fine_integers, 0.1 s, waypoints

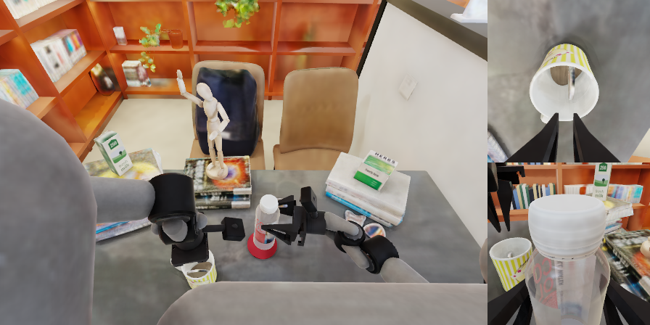R 379 2 154, 16 98 -8, 99 -16 0, 55. L 288 166 144, 1 0 -100, -98 -18 -1, 12. Base. Camera 65 60 675, 69 0 -72, 1 -100 1
37938,217,15401,-13897,-11881,-12823,5488,28819,16571,14438,-24087,20092,-56,1238,0,0,0

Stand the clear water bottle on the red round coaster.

38077,174,15019,-13804,-11858,-12825,4934,28776,16600,14411,-24120,20061,21,1286,0,0,-4
